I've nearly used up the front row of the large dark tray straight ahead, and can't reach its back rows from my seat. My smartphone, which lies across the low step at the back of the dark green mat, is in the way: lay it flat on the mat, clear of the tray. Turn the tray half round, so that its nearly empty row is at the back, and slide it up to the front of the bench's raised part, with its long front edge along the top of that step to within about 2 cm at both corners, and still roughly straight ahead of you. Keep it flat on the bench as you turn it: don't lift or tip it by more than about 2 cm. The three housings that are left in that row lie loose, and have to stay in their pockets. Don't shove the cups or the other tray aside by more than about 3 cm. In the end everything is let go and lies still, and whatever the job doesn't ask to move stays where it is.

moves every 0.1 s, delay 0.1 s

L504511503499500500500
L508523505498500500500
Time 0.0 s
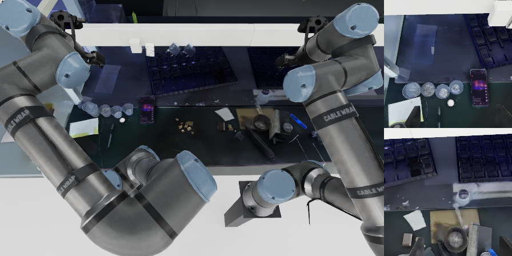C558 R595632396502588548600499498088 L411628394498586550600502501088

L516544510495500500500
L522563515493500499500
L529581519491499499500
L534593522490499499500
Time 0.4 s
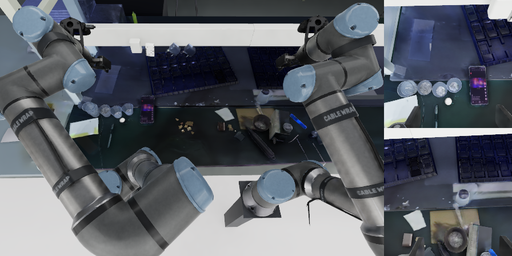C558 R595632396502588548600499498088 L414637397498588547600502501088

L537601523490499499500
L539606524489499499500
L540608524489499499500
L540610524489499499500
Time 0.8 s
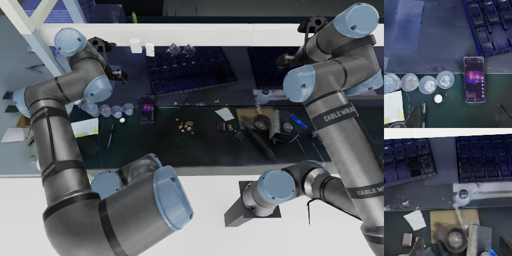C558 R595632396502588548600499498088 L422660402499592540600500502088

L540610523489499500500
L540610523489499500500
L538603521490500500500
L536596520490500499500
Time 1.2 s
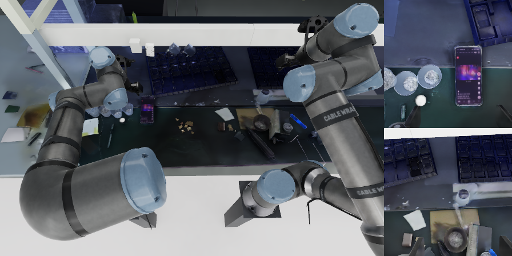C558 R595632396502588548600499498088 L431686409499595531600500502088

L529578516492500499500
L523562512493500499500
L515541508496500500500
L509525505
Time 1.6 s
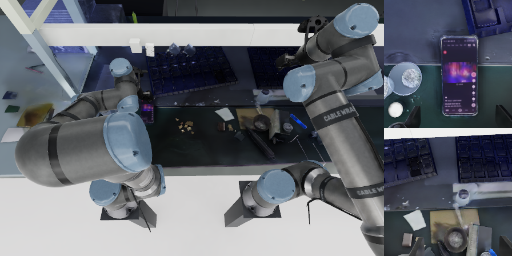C558 R595632396502588548600499498088 L439706413500597524600499502088

L505513503
L503507501
L501503501
hold
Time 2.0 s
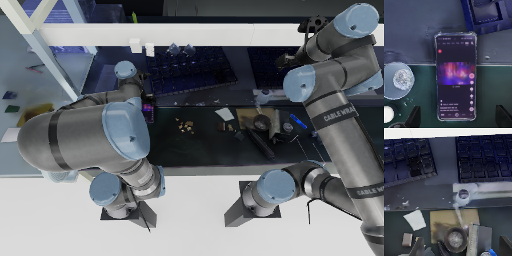C558 R595632396502588548600499498088 L440710414500597523600500502088

hold
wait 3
L500508504
L501518508
L501533515
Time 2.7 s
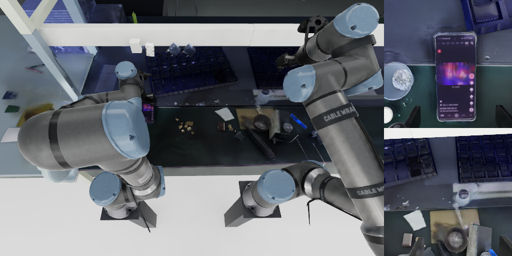C558 R595632396502588548600499498088 L440711414500597523600500502088

L502545520500499499500
L502547520
L502546518
L502540514
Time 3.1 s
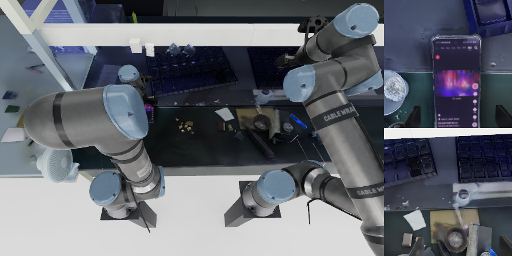C558 R595632396502588548600499498088 L440720418500597523600499503088

L502536511
L502531509
L501528507
L501520505
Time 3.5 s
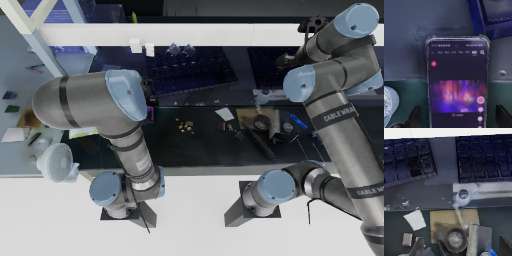C558 R595632396502588548600499498088 L441729421500597523600499503088

L501514503
L501508501501500500468
L501504500501500500468
L501502500501500500468
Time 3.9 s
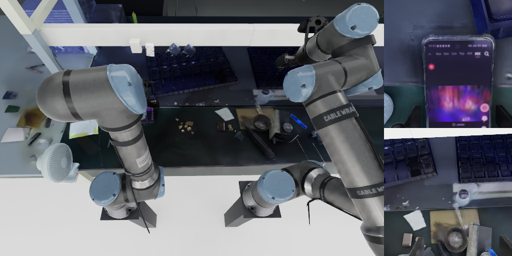C558 R595632396502588548600499498088 L441732422500597523600499503088

hold
L500501500500500500481
L500501500500500500481
L500501500499500500481
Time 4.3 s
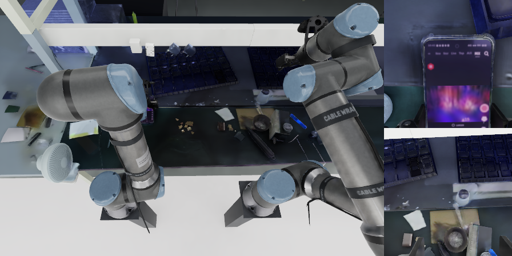C558 R595632396502588548600499498088 L441733422500597524600499503075

hold
hold
hold
hold
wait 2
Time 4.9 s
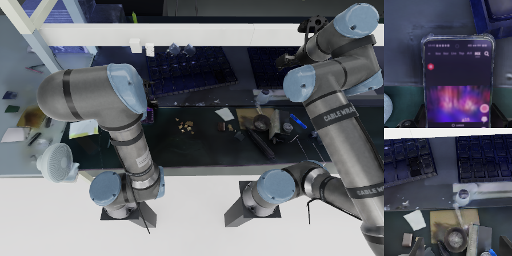C558 R595632396502588548600499498088 L441733422500597523600499503075

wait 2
L500490495
L500480489
L501480468496500500490
L502482448492500500490
L502490429488500500490
L502496416485500500490
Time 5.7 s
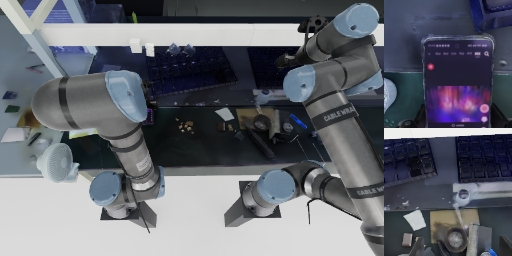C558 R595632396502588548600499498088 L441729416500598520600499503075

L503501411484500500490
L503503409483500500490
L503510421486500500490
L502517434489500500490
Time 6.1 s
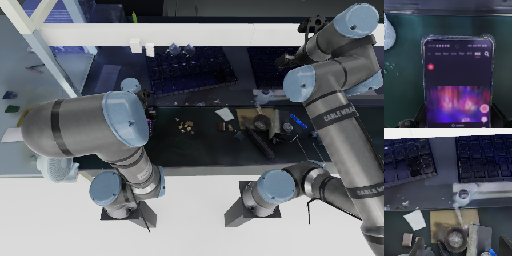C558 R595632396502588548600499498088 L442729396500600508600500503075

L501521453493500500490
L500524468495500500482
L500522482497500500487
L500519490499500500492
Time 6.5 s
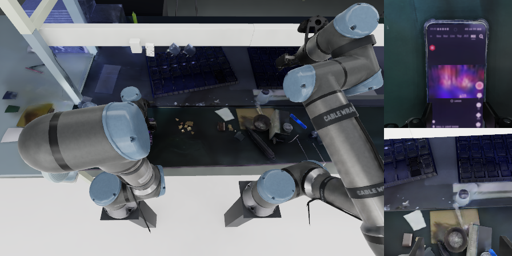C558 R595632396502588548600499498088 L443733383500600501600500503061

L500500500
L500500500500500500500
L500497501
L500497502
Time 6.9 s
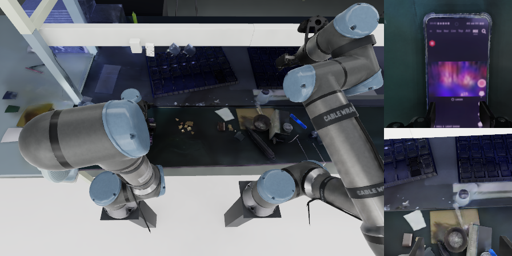C558 R595632396502588548600499498088 L442734382500600501600500503056

L500498502
L499489504500500500532
L499482507500500500532
L499485515500500500532
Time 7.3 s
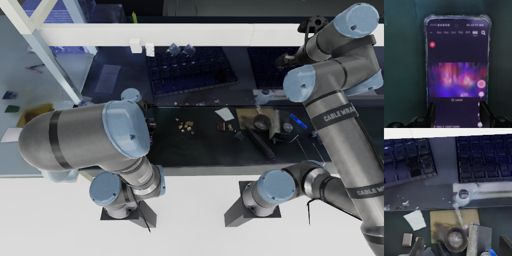C558 R595632396502588548600499498088 L442733383500600501600500503056

L499491522499500500532
L500503520499500500519
L500513516
L500519510
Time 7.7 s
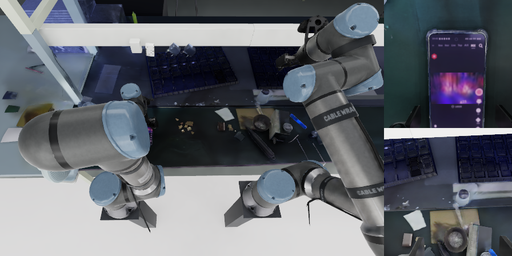C558 R595632396502588548600499498088 L442731387500600500600500503087

L500521506
L500516503
L500511501
L500506500500500500468
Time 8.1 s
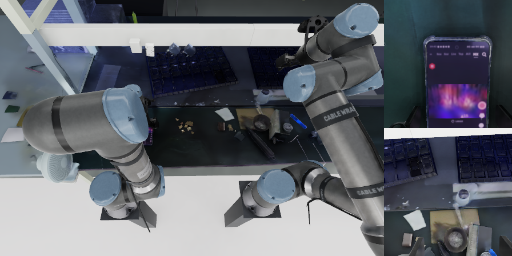C558 R595632396502588548600499498088 L442736388500600500600500503088

L500503500500500500468
L500501500500500500468
hold
L500500500500500500481
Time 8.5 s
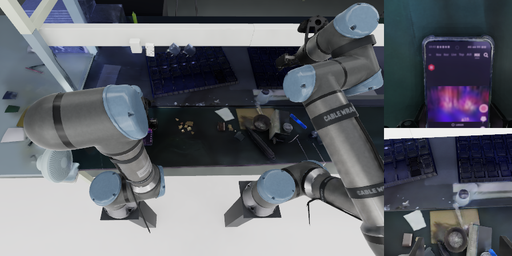C558 R595632396502588548600499498088 L442737389500600500600500503075

L500500500500500500481
L500500500500500500481
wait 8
L500489495
L500477490
L503478482
L505482476
L505496477
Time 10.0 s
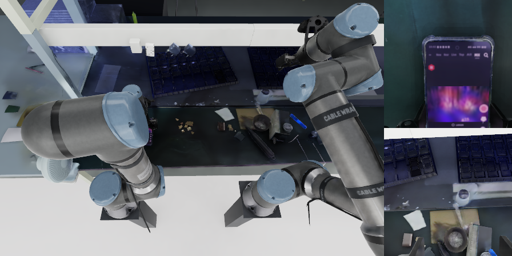C558 R595632396502588548600499498088 L442733387500600500600500503075

L504508481
L502513487
L501515493
L500512496
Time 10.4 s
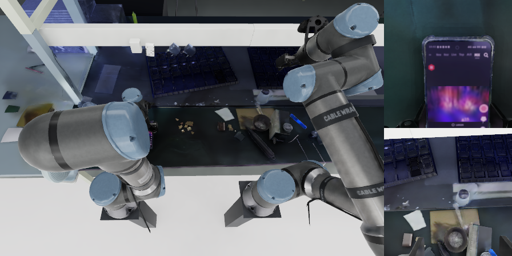C558 R595632396502588548600499498088 L443734382500600500600500503075

L500508498
L500504499
hold
hold
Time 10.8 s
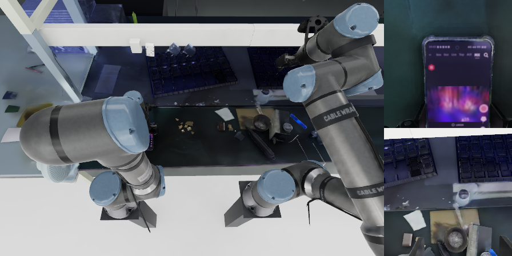C558 R595632396502588548600499498088 L444737381500600500600500503075

hold
hold
L500499500500500500514
L500499500500500500514
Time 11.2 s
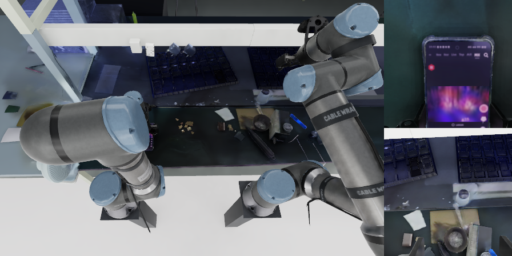C558 R595632396502588548600499498088 L444737381500600500600500503075

L500499500500500500514
L500499500500500500514
L500486501500500500512
L500474502
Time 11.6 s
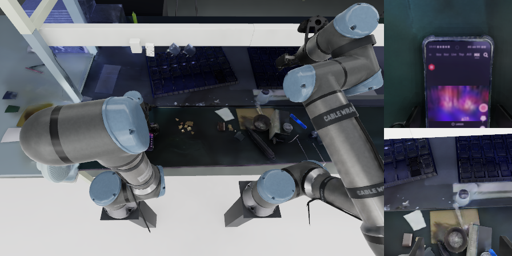C558 R595632396502588548600499498088 L444736381500600500600500503088

L505454509
L510438515501500500500
L530444533508498501500
L549455550515497502500
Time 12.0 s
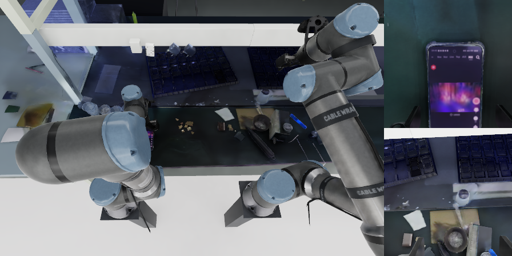C558 R595632396502588548600499498088 L444727383500600500600500503088

L566471565520496502500
L578485576523495503500
L585493582525494503500
L590498585526494503500
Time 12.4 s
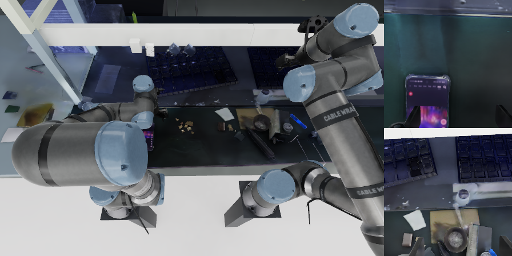C558 R595632396502588548600499498088 L458719397497599514600502507088

L592501585526494502500
L593502586526494502500
L593503585526494502500
L592503585526494502500
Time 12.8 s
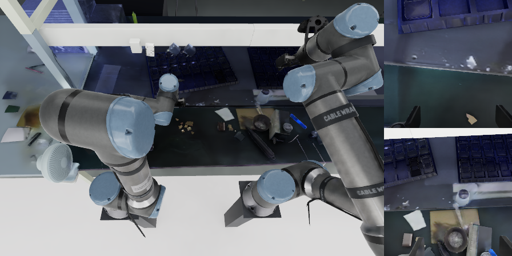C558 R595632396502588548600499498088 L478718418493594535599503512088

L592503585526494503500
L592503585526494503500
L586503579525494503500
L581503574523494502500
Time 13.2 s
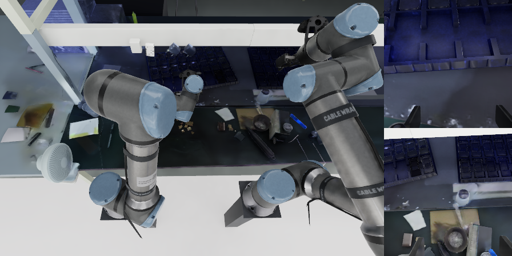C558 R595632396502588548600499498088 L500719439489584553598502517088

L566503560519495502500
L553502547515496501500
L535502531510498501500
L522502518506499500500
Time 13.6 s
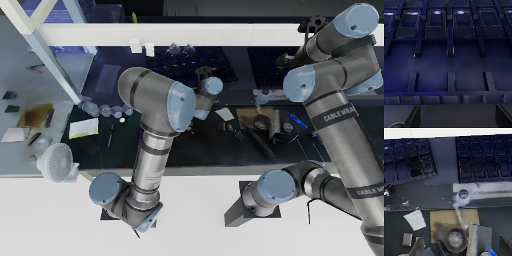C558 R595632396502588548600499498088 L516719454485574566598501522088

L512502510503499500500
L506502504
L503502502
L502502501
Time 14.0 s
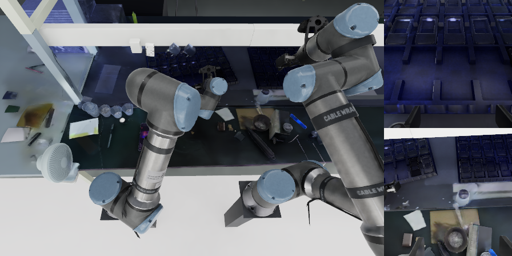C558 R595632396502588548600499498088 L520719458484571569597500522088

L501502500
hold
hold
hold
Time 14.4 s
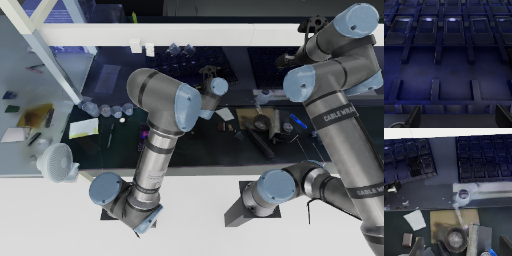C558 R595632396502588548600499498088 L521719458484571569597500523088

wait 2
L497505511
L495510523500501500500
L493515531
L493517536
L494518531
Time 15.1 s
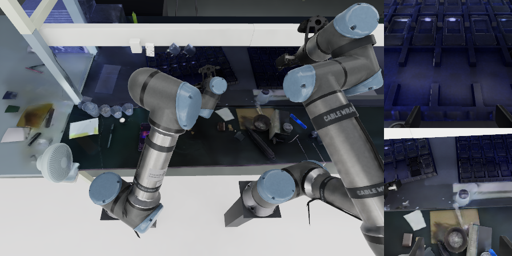C558 R595632396502588548600499498088 L520722462484571569597500522088

L495519526
L496518520
L496518516
L497514511
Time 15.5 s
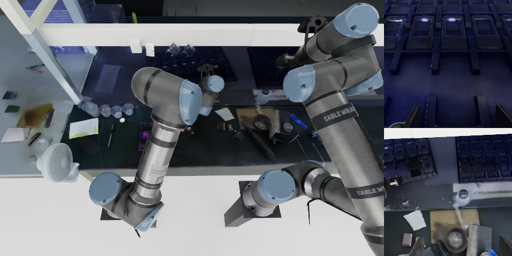C558 R595632396502588548600499498088 L518726468484571569598500522088

L498509507
L499505504
L500502503
L500501502500501500467
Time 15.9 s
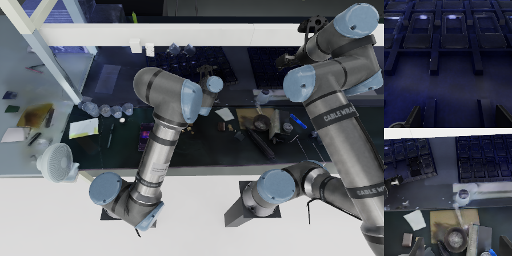C558 R595632396502588548600499498088 L518729470484571569598500522088

L500500502500501500467
L500500501500501500467
hold
L500499500500500500478
